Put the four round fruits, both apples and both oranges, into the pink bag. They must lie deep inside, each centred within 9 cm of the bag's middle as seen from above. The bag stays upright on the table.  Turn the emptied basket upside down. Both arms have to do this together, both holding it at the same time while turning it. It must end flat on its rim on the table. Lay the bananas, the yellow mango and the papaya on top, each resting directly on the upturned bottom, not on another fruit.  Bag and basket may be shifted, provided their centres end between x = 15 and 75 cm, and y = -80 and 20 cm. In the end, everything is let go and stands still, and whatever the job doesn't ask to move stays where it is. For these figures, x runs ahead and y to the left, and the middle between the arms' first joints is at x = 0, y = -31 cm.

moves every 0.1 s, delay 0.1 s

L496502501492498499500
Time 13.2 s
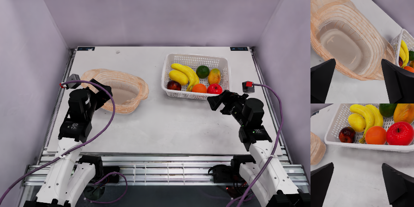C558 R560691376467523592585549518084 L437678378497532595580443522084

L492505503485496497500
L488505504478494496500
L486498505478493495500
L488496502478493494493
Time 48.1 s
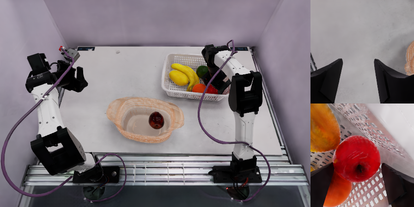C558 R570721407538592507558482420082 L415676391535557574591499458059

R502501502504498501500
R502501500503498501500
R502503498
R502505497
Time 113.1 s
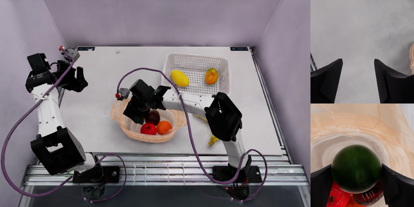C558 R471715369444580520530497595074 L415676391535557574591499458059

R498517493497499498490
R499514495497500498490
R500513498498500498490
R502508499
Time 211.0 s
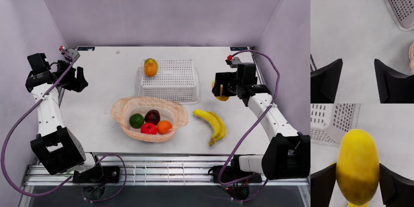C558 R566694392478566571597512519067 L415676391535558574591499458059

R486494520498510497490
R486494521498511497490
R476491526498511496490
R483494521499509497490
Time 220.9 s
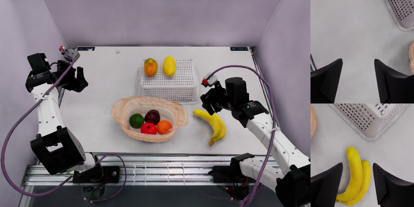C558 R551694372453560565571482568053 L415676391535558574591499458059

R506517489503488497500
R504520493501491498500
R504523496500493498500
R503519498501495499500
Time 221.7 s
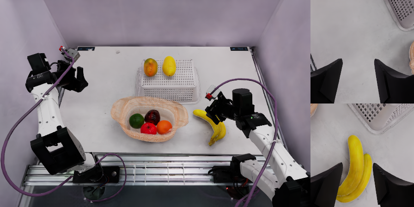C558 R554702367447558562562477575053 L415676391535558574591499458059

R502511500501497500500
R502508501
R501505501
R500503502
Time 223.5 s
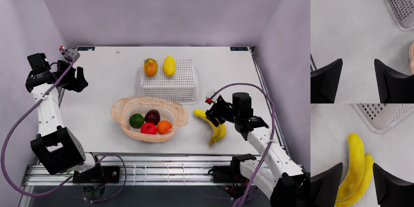C558 R555710367445558560560477577053 L415676391535558574591499458059

R499515510504500500500
R500508512506500501500
R501504512507500501500
R501506509505500501500
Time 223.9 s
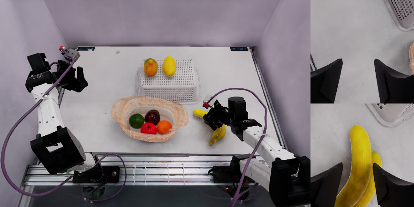C558 R555719368445560559559478578053 L415676391535558574591499458059

R502510506
R501507506503500500500
R501505506503500500500
R501506505
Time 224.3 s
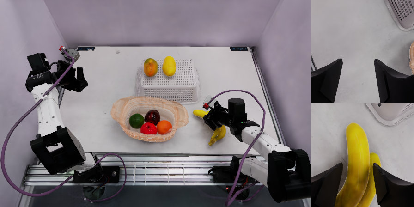C558 R556723370445559559559477577053 L415676391535558574591499458059

R501506505
R501506504
R500501502
R499495501
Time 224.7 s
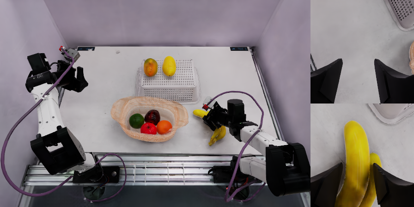C558 R556726371445559560559477577053 L415676391535558574591499458059

R500494500
R500495500
R500496500
R500497499
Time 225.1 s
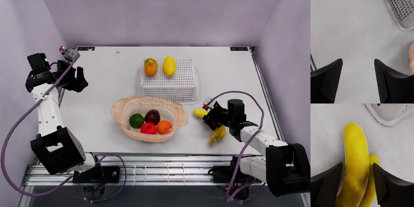C558 R556725371445558561559476577053 L415676391535558574591499458059

R500498499
R500498499
R500498500
hold
hold
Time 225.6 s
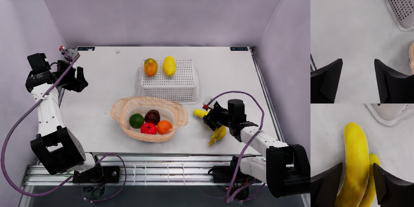C558 R556725371445558560559476577053 L415676391535558574591499458059

R500498501
R500497502
R500497502
R499497503
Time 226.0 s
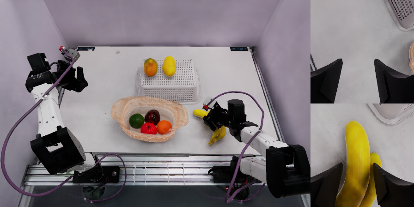C558 R556725370445559560559477577053 L415676391535558574591499458059

R499497503
R500497502
hold
hold
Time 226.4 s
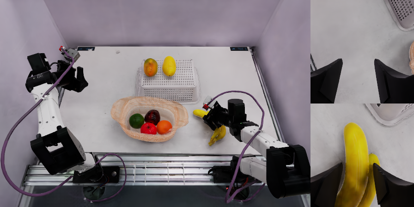C558 R556724371445558560559476577053 L415676391535558574591499458059

R500500500500500500460
R500500500500500500460
R500500500500500500469
R500501500500500500474
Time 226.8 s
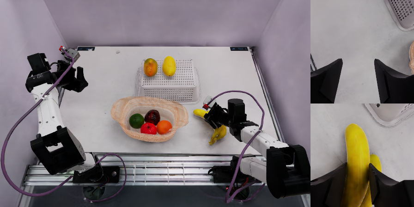C558 R556724371445558561559476577037 L415676391535558574591499458059

R500501500500500500475
R500501500500500500475
R501490498
R501480497
R501461496
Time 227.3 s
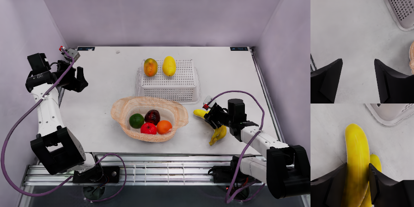C558 R556723371445558560559476577036 L415676391535558574591499458059

R501448497
R498446507496501500490
R494451515492502500490
R489462528488503500490
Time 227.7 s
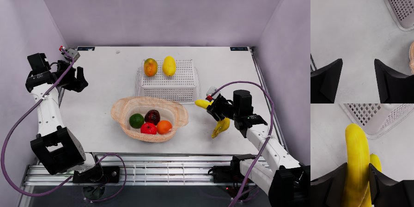C558 R555703374445552565560471575036 L415676391535558574591499458059

R486470536486505500490
R483476541486507500490
R482476544488510500490
R483476542492511500490
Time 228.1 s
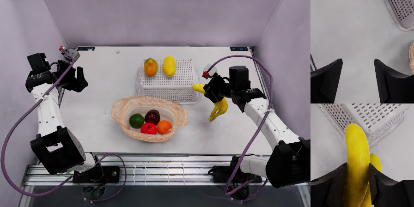C558 R551691388446558561562478576036 L415676391535558574591499458059

R484481539494511500490
R486489536494511499490
R492498522494509499490
R490498524496510498490
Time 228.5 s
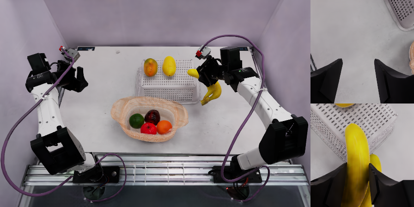C558 R545682402450560563567481572036 L415676391535558574591499458059

R488498527497510498490
R483493536499511498490
R487496529499509499490
R488500528499510499490
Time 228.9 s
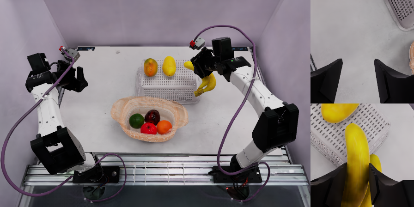C558 R540680411455561565572481567036 L415676391535558574591499458059

R487501529500511499490
R481498538502512499490
R484500529501509499490
R484503530501510499490
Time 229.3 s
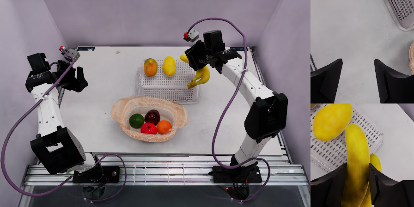C558 R536679420460561568576480562036 L415676391535558574591499458059

R484503532502510499490
R479501539503511499490
R484504528502509499490
R488515526501508499490
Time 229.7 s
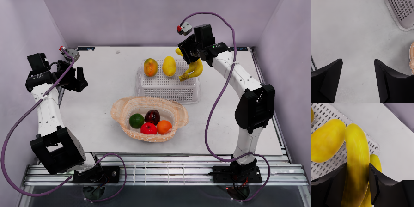C558 R530678430465559572580478556036 L415676391535558574591499458059

R492521523501508499490
R492519526503508499490
R494522521503506500490
R496520515503504500490
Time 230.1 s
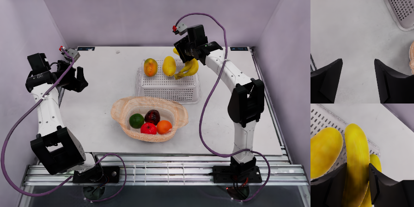C558 R528685436470561573582478553036 L415676391535558574591499458059

R499515511504503501490
R500516508504503501490
R501516506502503500490
R502514506502503500490
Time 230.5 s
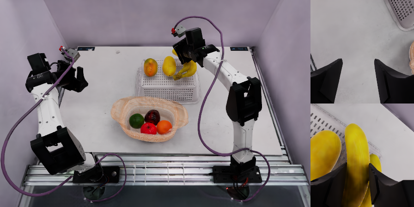C558 R527690438470560574582477552036 L415676391535558574591499458059

R502509507503503500490
R503513506502503500490
R503516505501503500490
R504516505501503500490
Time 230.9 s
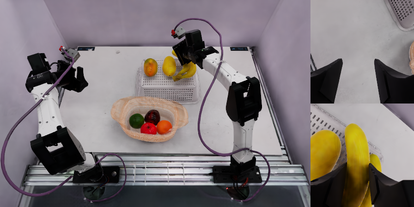C558 R527691439470559575583477552036 L415676391535558574591499458059

R503515505501503500490
R503513505501503500490
R503511504
R503510504
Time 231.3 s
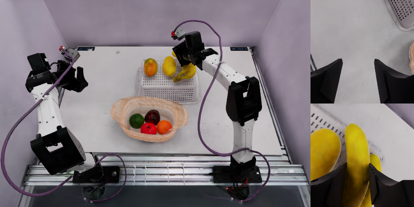C558 R527693439470559575583477552036 L415676391535558574591499458059

R503510504
R503510503
R503509503
R503509503
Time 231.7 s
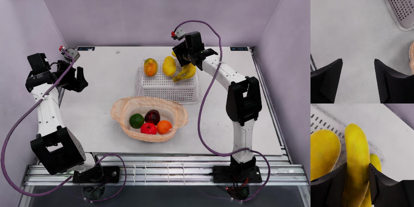C558 R527693439470558575583477551036 L415676391535558574591499458059

R503507503
R502504502
R501501501
hold
